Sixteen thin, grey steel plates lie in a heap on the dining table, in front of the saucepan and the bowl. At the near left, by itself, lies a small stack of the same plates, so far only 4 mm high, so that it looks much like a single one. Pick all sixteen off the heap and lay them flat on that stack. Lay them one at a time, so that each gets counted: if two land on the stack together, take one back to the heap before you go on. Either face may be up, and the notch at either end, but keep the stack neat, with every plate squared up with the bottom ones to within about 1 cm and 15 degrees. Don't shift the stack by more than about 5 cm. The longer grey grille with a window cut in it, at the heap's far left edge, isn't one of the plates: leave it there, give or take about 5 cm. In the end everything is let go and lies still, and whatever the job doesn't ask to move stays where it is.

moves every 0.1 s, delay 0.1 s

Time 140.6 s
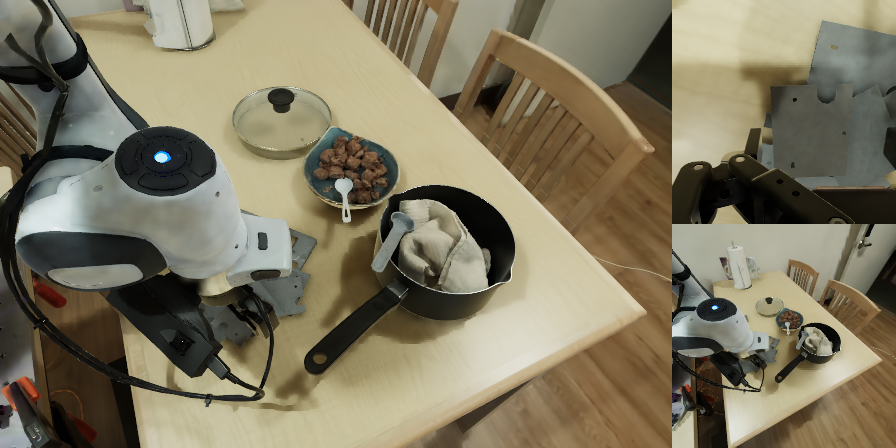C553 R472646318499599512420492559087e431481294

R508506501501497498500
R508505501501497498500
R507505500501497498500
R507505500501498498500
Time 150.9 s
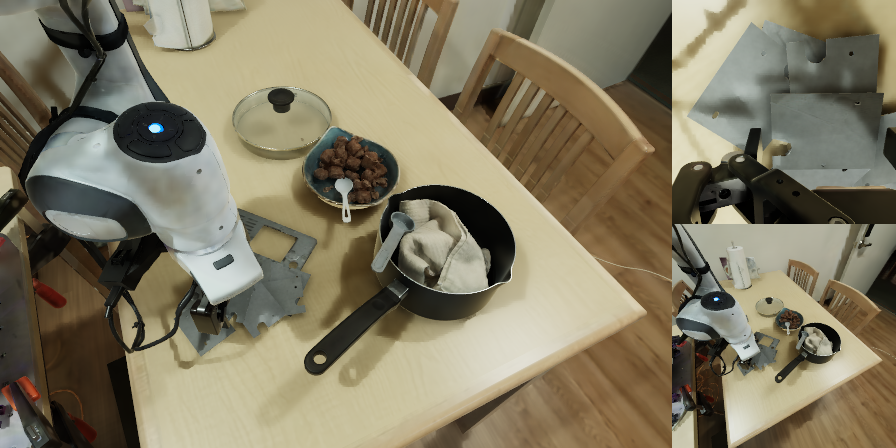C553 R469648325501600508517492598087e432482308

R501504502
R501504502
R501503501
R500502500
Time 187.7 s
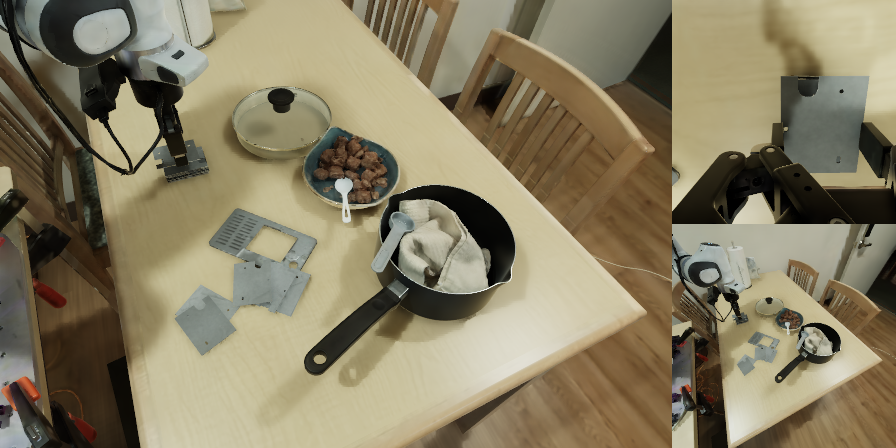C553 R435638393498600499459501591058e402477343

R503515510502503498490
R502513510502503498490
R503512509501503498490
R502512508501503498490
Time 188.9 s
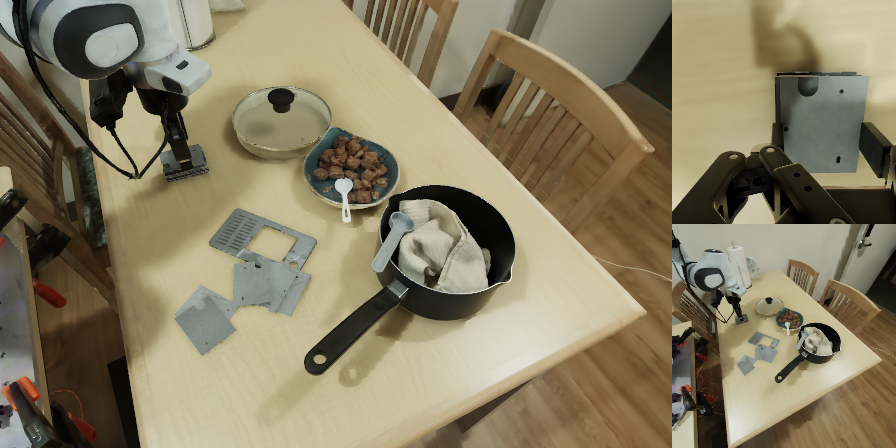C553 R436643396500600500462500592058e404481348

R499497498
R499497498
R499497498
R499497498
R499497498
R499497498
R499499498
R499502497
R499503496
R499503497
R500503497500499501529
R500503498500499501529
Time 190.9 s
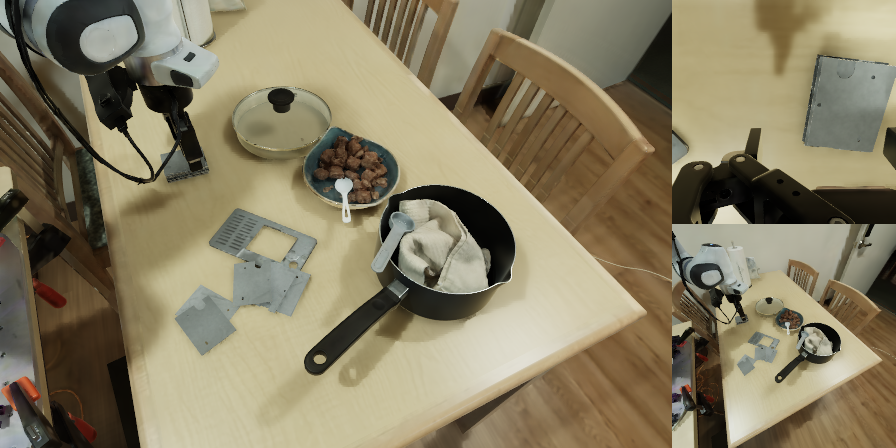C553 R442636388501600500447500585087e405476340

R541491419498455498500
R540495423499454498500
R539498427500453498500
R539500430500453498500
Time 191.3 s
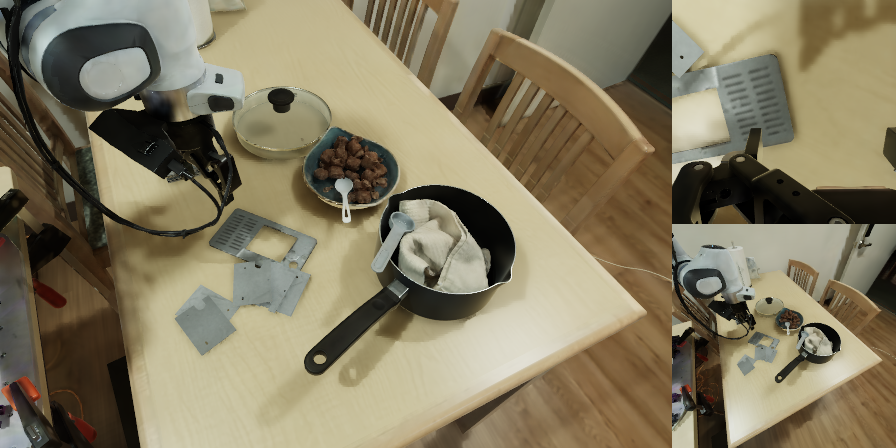C553 R456634362503600498417503555087e410472328

R539505434500454497500
R538511438500455497500
R532521451501460498500
R527532463501464499500
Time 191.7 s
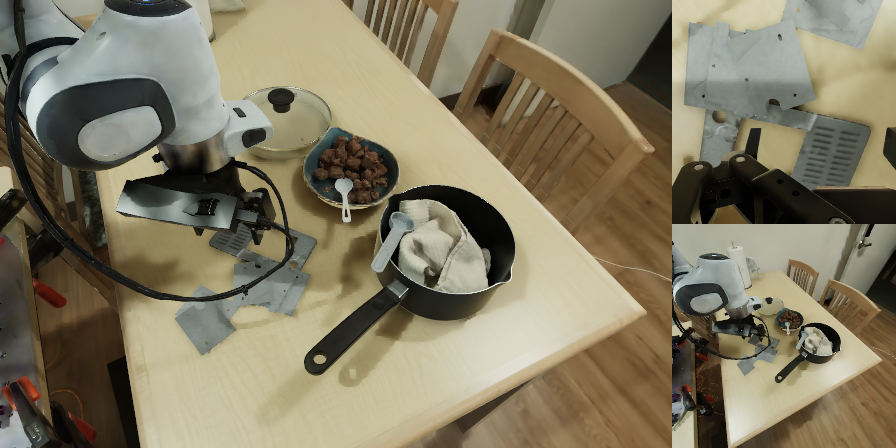C553 R468634340506600499401506515087e417473317

R519538481501475499500
R515540495502484500500
R511535503502491500500
R510529506501493500500
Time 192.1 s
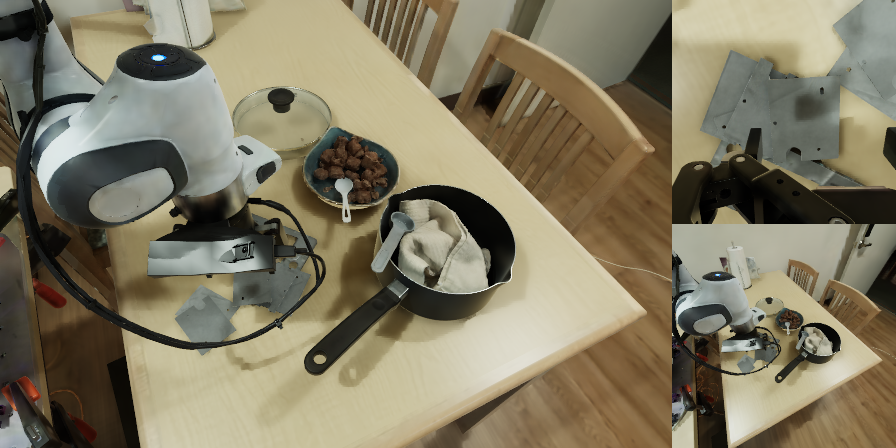C553 R472641331506600500400506493087e426477314

R509521504501495499500
R509516503501495499500
R507511503501496499500
R507509503501496499500
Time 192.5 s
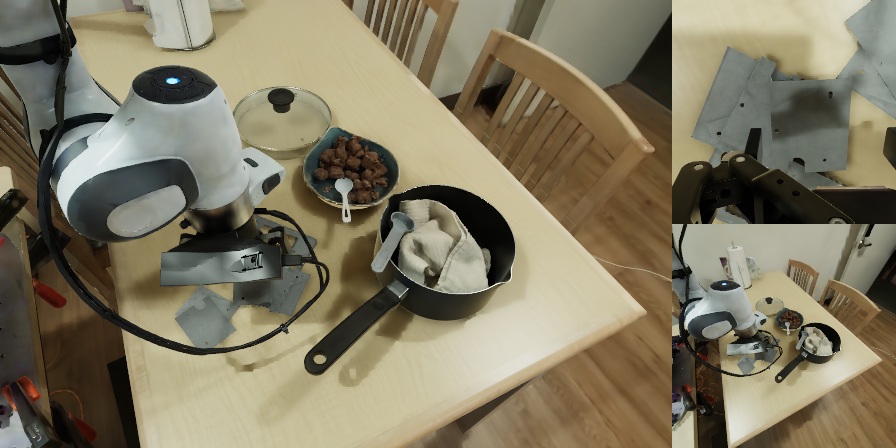C553 R473646332506600501401506492087e430481315

R506508503501496499500
R506508503501496499500
R506508502501496499500
R505507501500497499500
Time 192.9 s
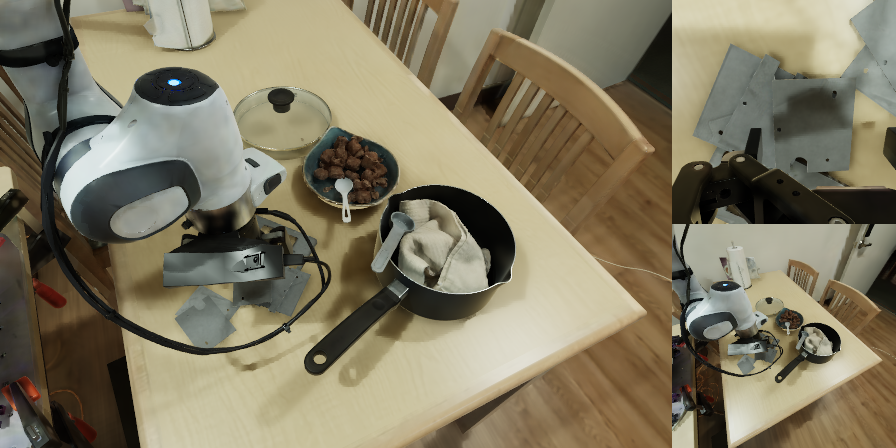C553 R474646332506600501401506490087e431482315

R503506500
R502503501
hold
hold
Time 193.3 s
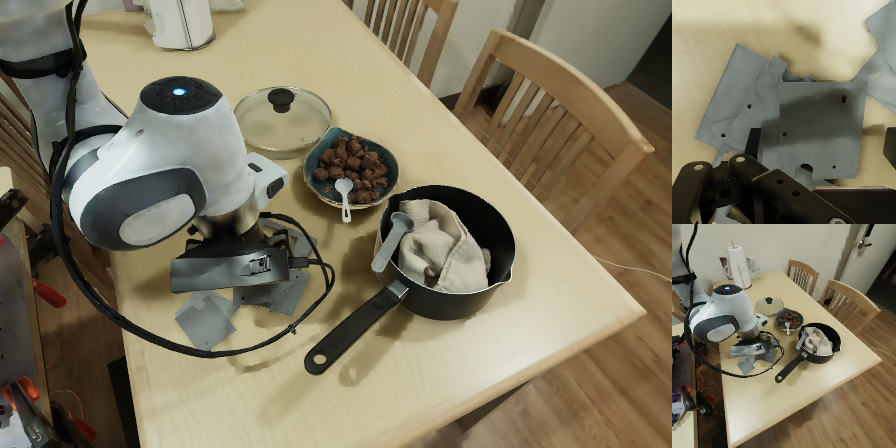C553 R475648332507600501401507488087e433484316

R500498500
R499498499
R499498499
R499498499
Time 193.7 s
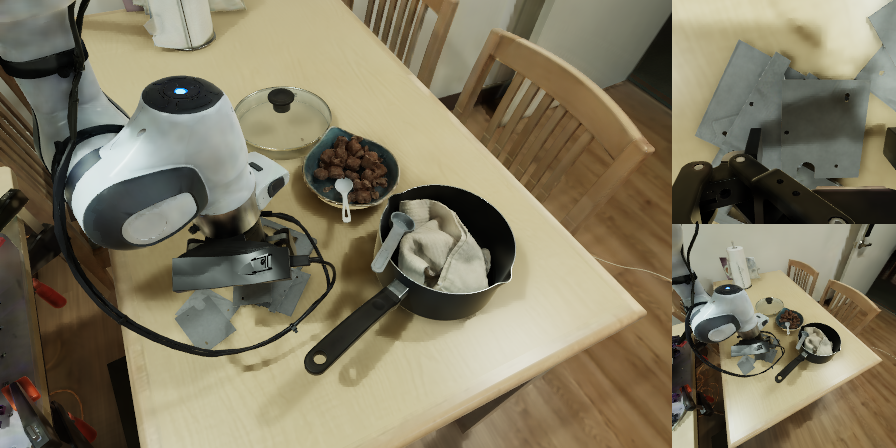C553 R475648332507600501401507488087e433484316

R499498500
R499498500
R499498500
R499498500
R499498500500500500460
R499497500500500500460
R499497500500500500461
R498497500500500500471
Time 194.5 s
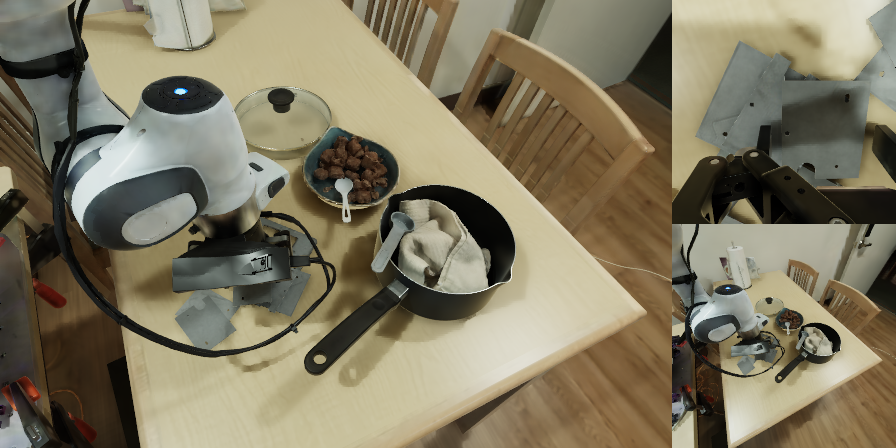C553 R475648332507600501401507488070e433484316

R498498500500500501480
R496500499500500501487
R497500499500500501487
R498500500500500501487
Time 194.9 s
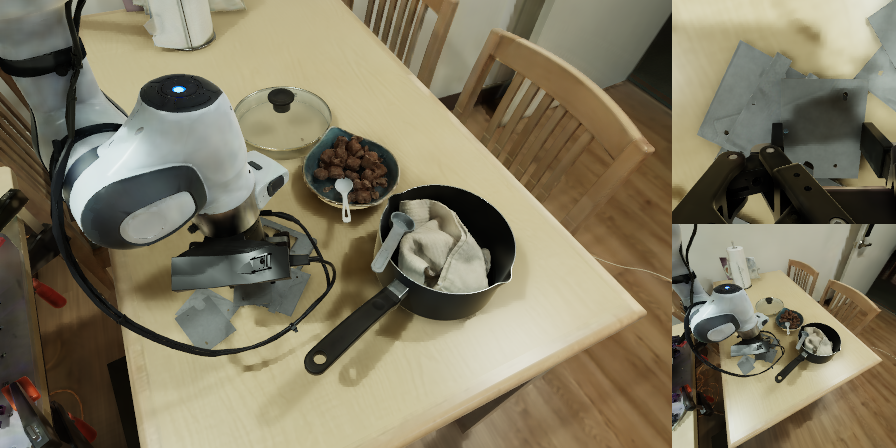C553 R475648332507600501401507488059e432483316

hold
R499493500
R498487500
R495472504500506501490
R491460508500512501490
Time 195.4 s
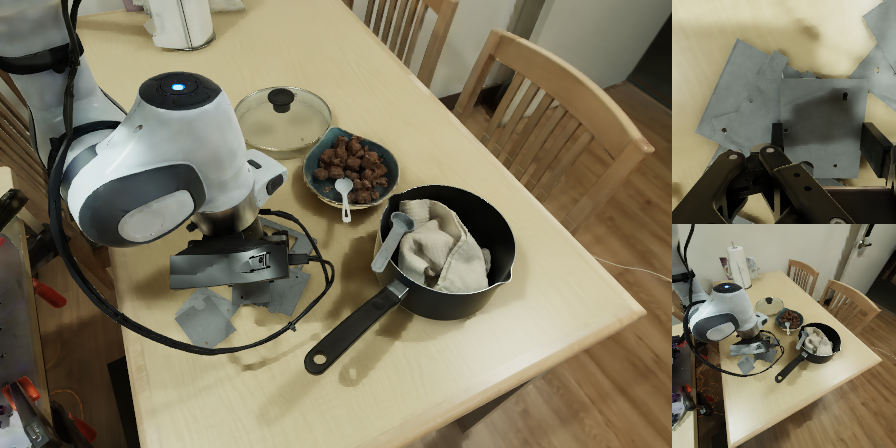C553 R474647333506600502401506488059e431482315

R481454525500523501490
R471453540500531501490
R460463557500537502490
R452474569501541502490
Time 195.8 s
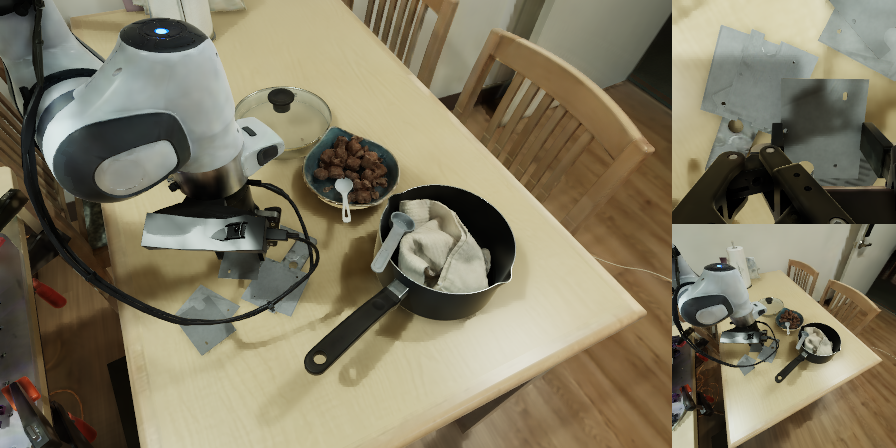C553 R470636340506600501401506509059e421474315

R450485575501543502490
R451493575501544503490
R455498572501544503490
R459500570500545503490
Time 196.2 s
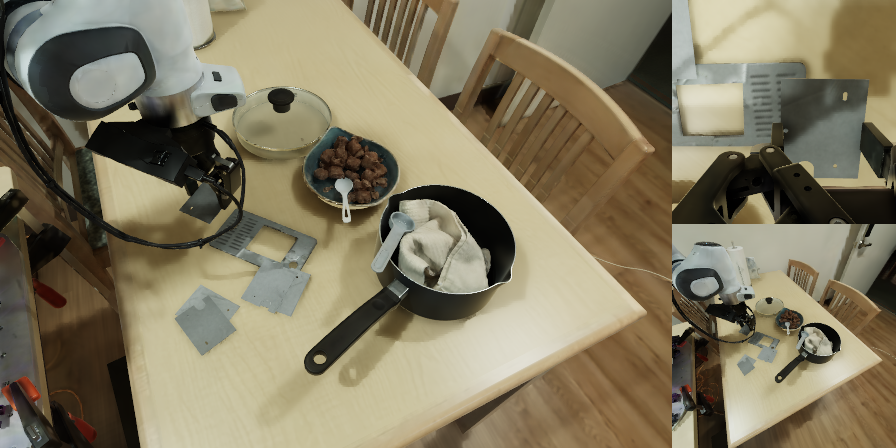C553 R454631362503600500412503547059e409470323

R464504569500544502490
R467508569500542502490
R473517561500538502490
R478526554499534503490
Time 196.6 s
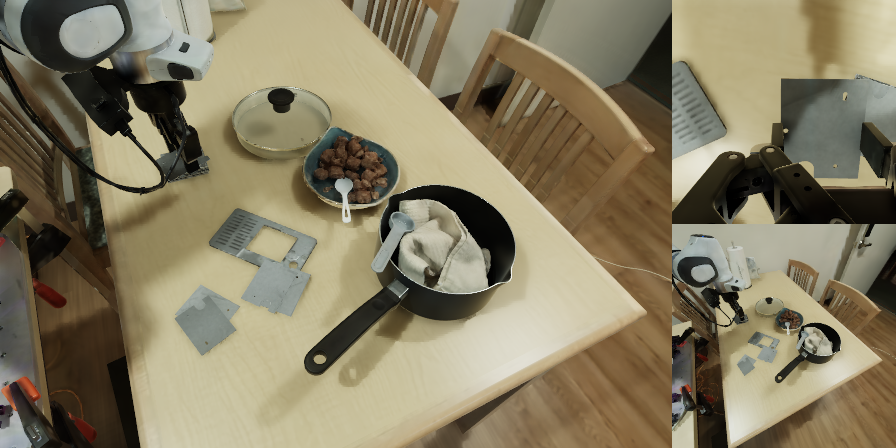C553 R441630383502600501438500579059e403471332

R488532538499525502490
R496536527498517502490
R503533516498511501490
R506528511499508500490
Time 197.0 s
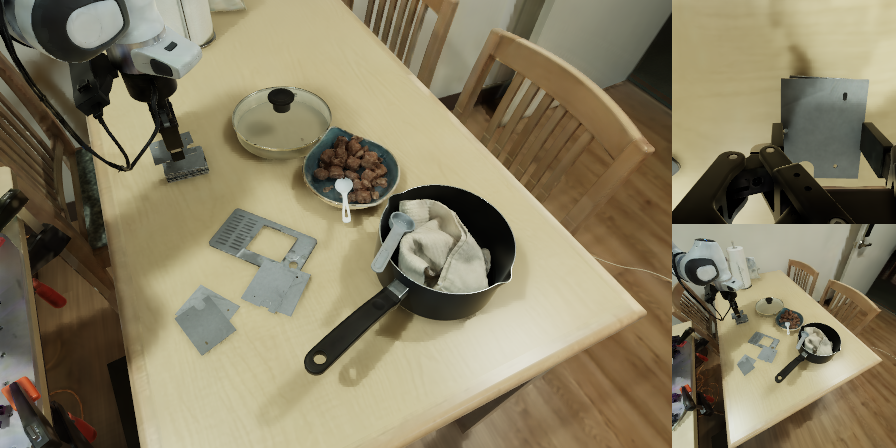C553 R434635393500600500456500590059e402475340

R507522509500506499490
R507517509501504499490
R505513509501504499490
R505510509501504499490
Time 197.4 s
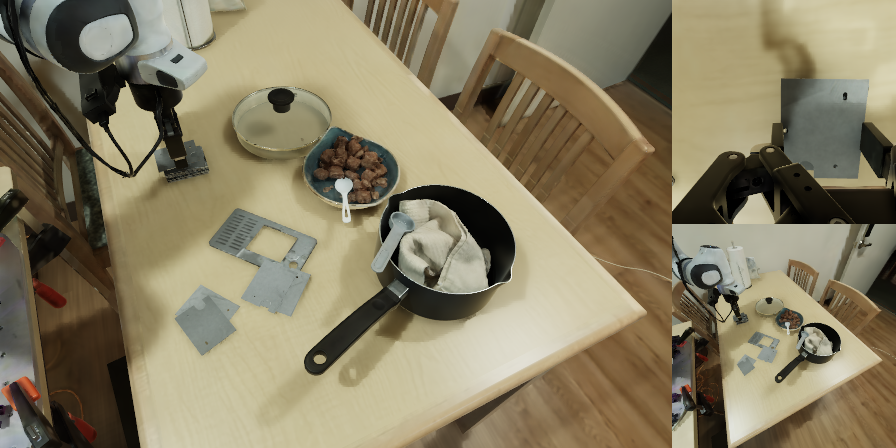C553 R434639393499600499459501591059e404478344

R505509509501503499490
R505509509501503499490
R505509509501503499490
R504508507
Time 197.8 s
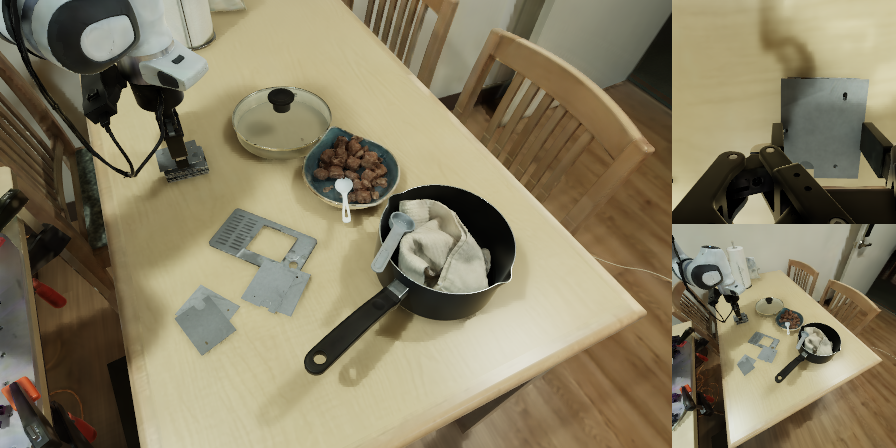C553 R435640394499600499460500592059e404478344

R502507505
R501504503
hold
hold
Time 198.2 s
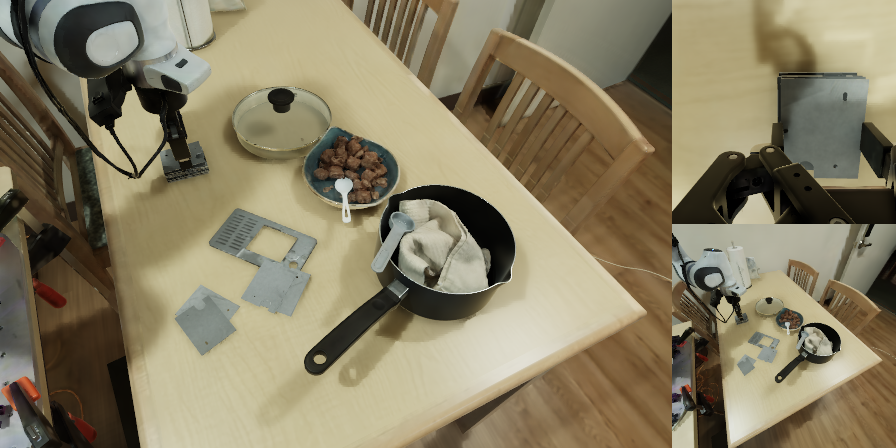C553 R436642395500600500461500592059e405480347

R500498499
R500497499
R499498499
R499498499
R499498499
R499498499
R499498499
R499498499
R499500498
R499502498
R499502498
R499503498
R499503498500500500529
R499503498500500500529
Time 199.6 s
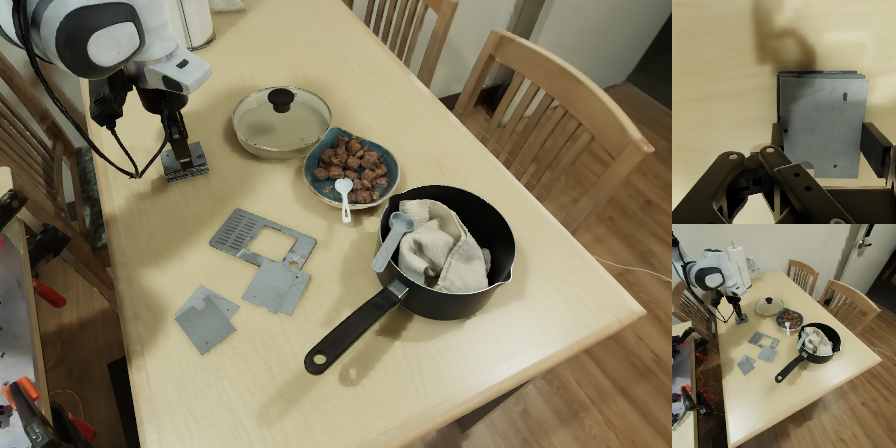C553 R436642396500600500462500592059e405481347

R499500498500500500529
R499497498500500500520
R502487490500503500511
R504477483500506500500
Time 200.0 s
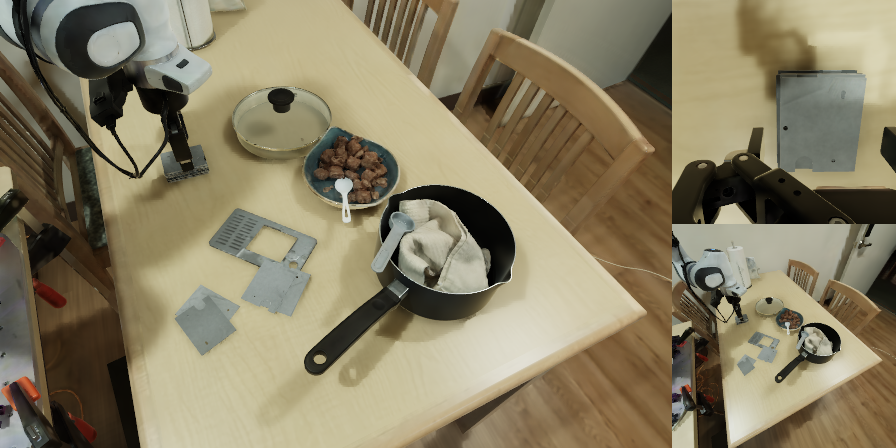C553 R436642396500600500462500592086e405480347

R510472461500514501500
R514471442500522501500
R517476424499528502500
R518482414499532502500
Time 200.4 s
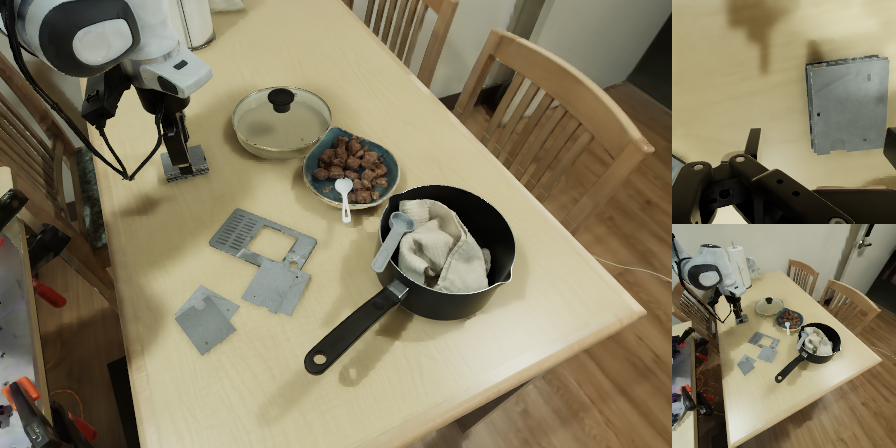C553 R440637386501600501476499597087e404476341

R518488412500534501500
R518492413500534500500
R519494415500534500500
R519495417501534500500
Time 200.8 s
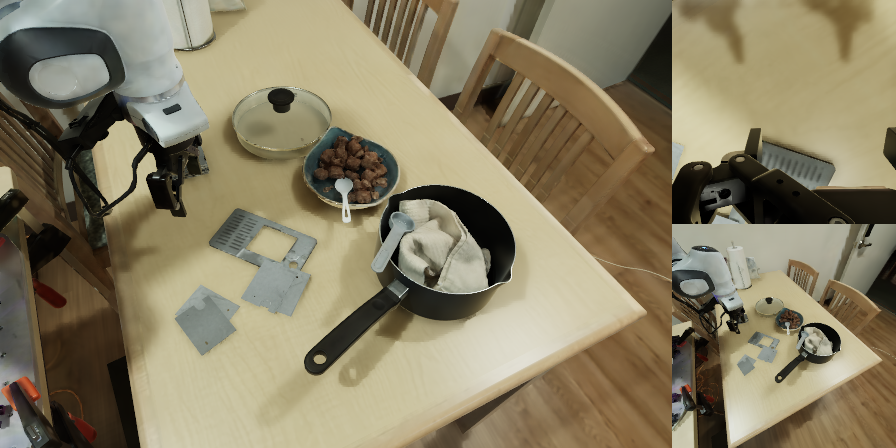C553 R448634360499600500511500599087e405471330

R520496419501535500500
R521498419501534500500
R521504423501531500500
R521511427501529500500
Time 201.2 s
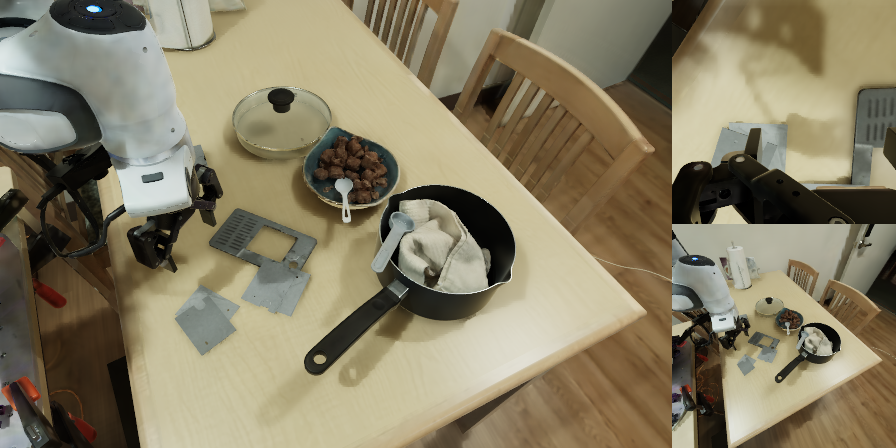C553 R454634335499600500548500588087e409470321

R517522441501525500500
R513533454500522500500
R508538474500513501500
R506541489500506502500
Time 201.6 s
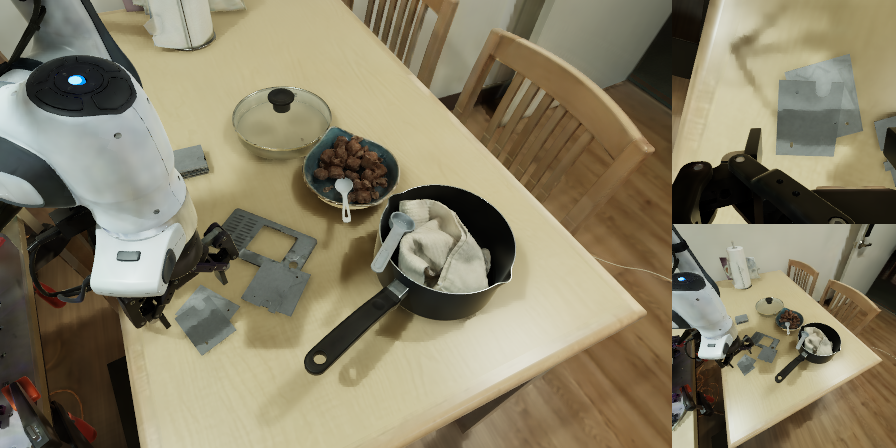C553 R459637315501600500572499570087e417472314

R505535499
R505529504
R505521505
R505515504
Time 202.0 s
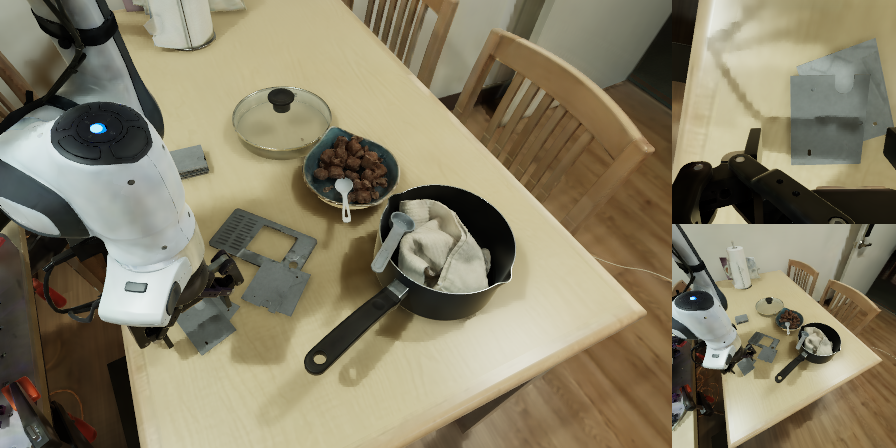C553 R459645313499600500575501566087e427478312

R505510503
R505507503
R504506503502497500500
R504506503502497500500
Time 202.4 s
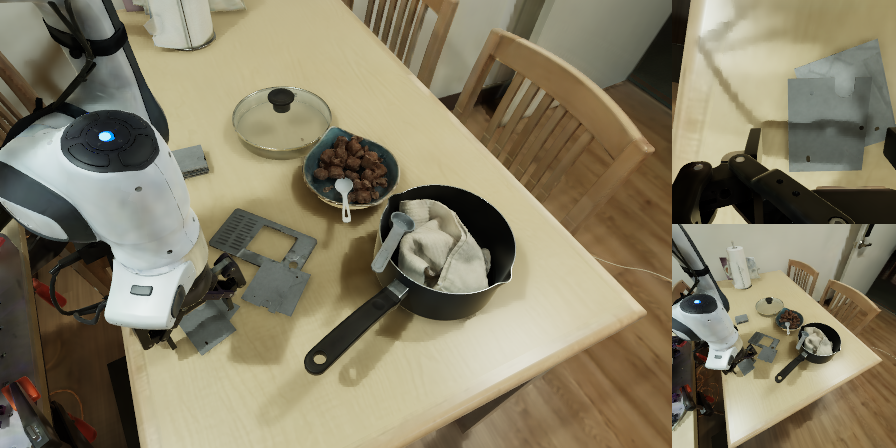C553 R459647313499600500575501566087e429480312

R503506502
R503506501
R502505501
R501503501
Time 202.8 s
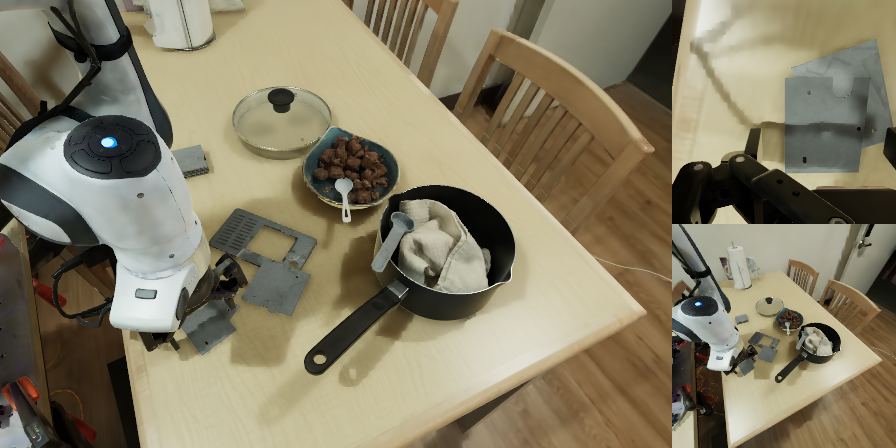C553 R460648313499600501574500568087e430481310

hold
hold
hold
hold
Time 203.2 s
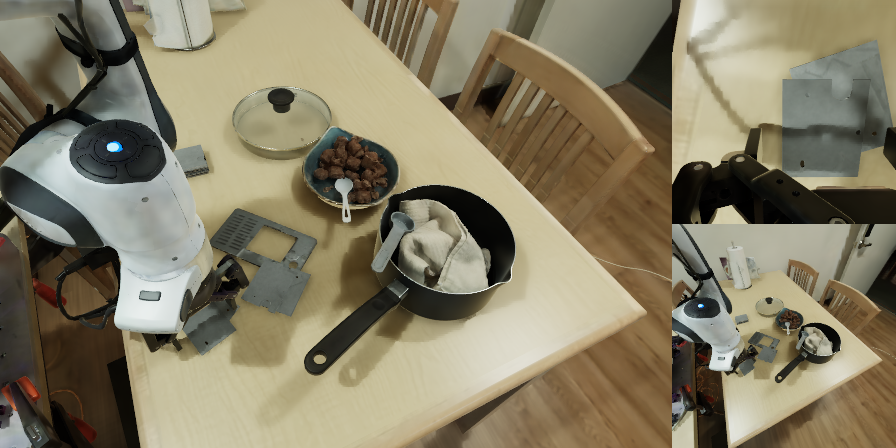C553 R460649314499600501573500568087e432482310

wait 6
R500498500499500500460
R500497500499500500460
R500497500499500500461
R500497500500500500470
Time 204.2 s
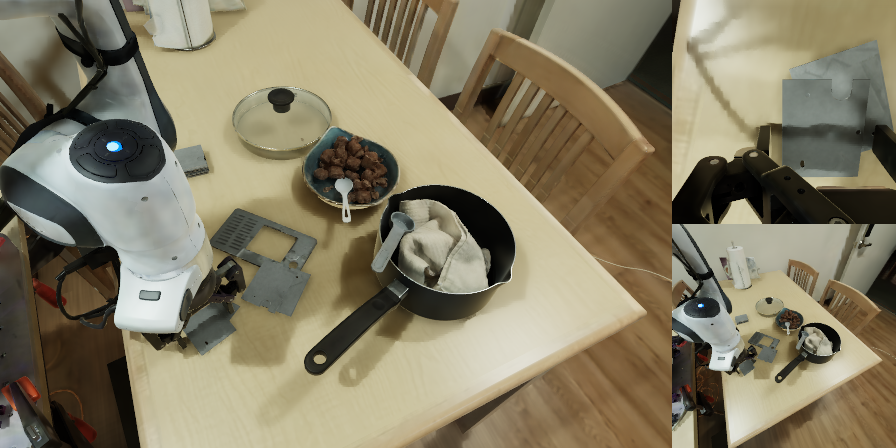C553 R460649314499600501573500568070e432481310

R500498500500500500479
R499499499500501500487
R498499499500501500487
R498499499500501500487
R498499500
hold
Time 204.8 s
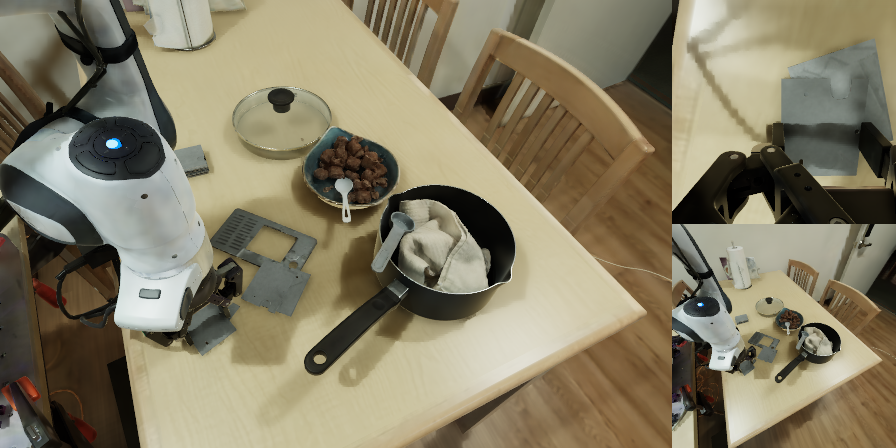C553 R461649314500600501573500568058e431481311

hold
R500493500
R500487500
R499473506500496500490
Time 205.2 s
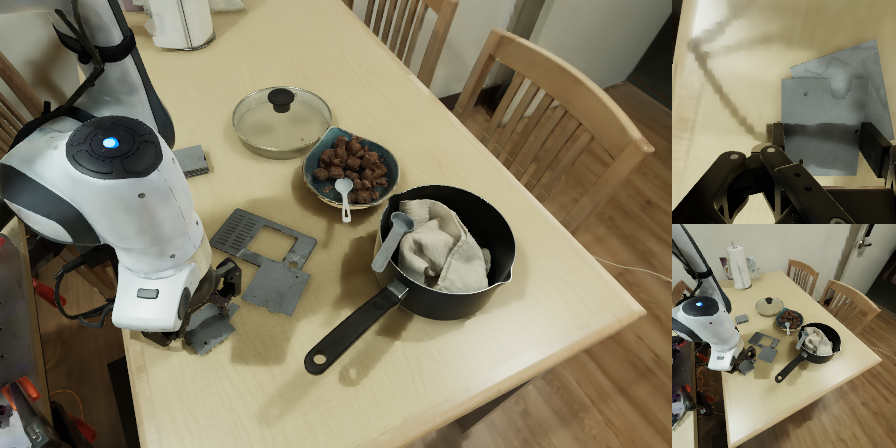C553 R460648313500600501573500568058e430480311

R496460512500491501490
R490453533501482501490
R484450551501475501490
R475460569501470501490
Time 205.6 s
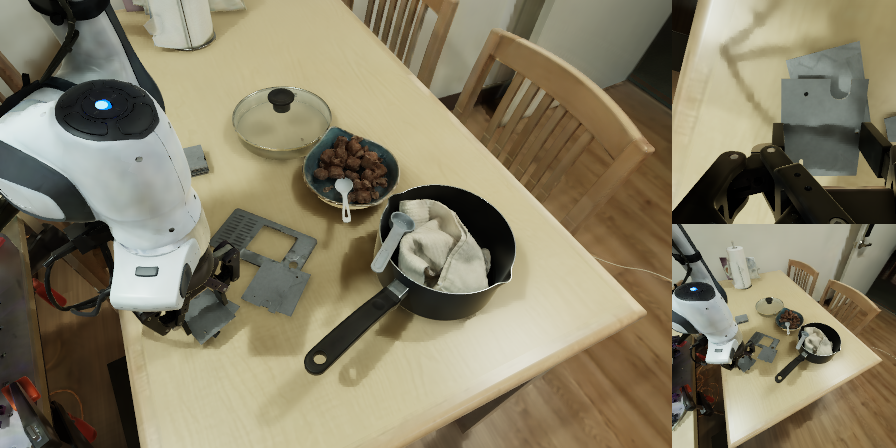C553 R461639317500600500566500575058e419474316

R469471577501469501490
R467484580501468501490
R470494577500467501490
R474499576499467501490
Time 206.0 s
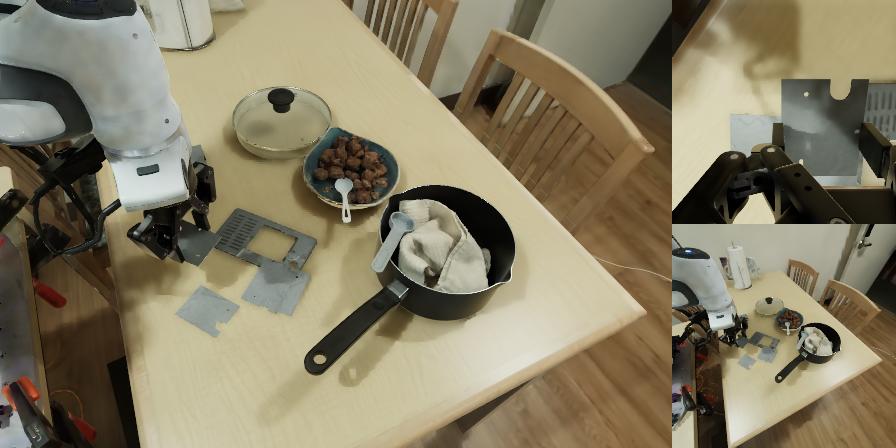C553 R453630341500600501538499592058e403467320

R477502578498467500490
R479503582498467500490
R480506584498467500490
R482512581498468501490
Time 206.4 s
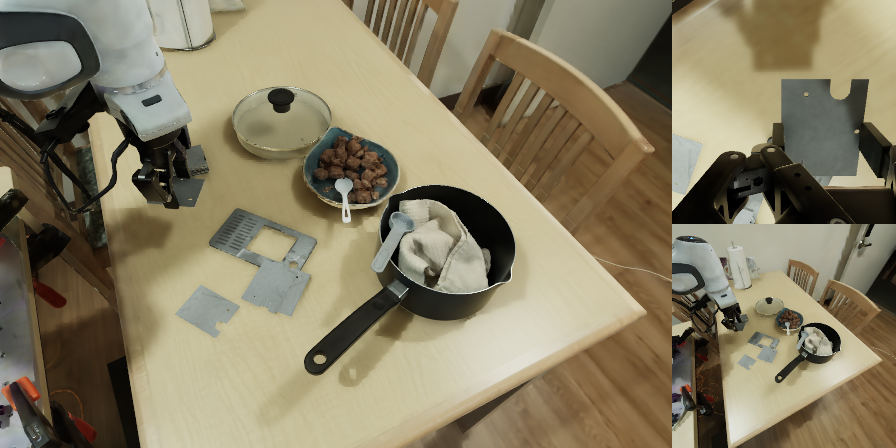C553 R444628364501600502505498600058e399467325

R484518578497469501490
R488526567496471501490
R491533558496473501490
R496537541497480501490
